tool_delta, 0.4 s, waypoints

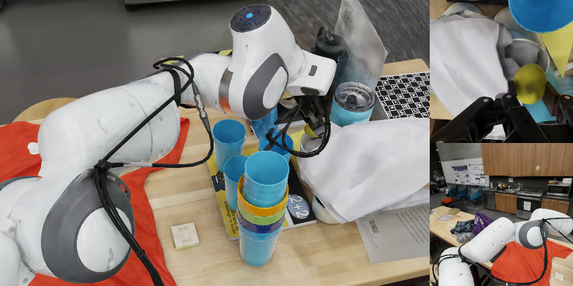R 209 807 740, 45 88 13, -29 1 96, 35. Camera 983, 0 76 65, 100 0 0

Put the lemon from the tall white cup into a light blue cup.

R620557423496544501465
